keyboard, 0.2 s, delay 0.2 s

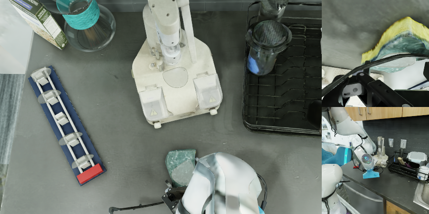R -36 854 121, -39 74 54, -81 0 -58, 82. Camera 888, -10 95 31, 99 10 0

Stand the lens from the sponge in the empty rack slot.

> a1 f3 x15
